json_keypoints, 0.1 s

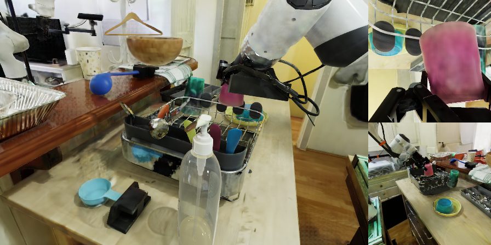R 522 -18 213, 39 -65 -65, 90 41 13, 62. Camera 399 615 390, 36 -82 -44, -91 -42 3
{"arm": {"points": [474.7, 60.6, 291.2, 485.0, -34.6, 208.1, 558.7, -0.8, 218.8]}}

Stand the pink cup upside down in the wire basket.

{"arm": {"points": [484.0, 60.6, 262.8, 509.5, -29.2, 184.5, 548.1, -12.9, 189.8]}}
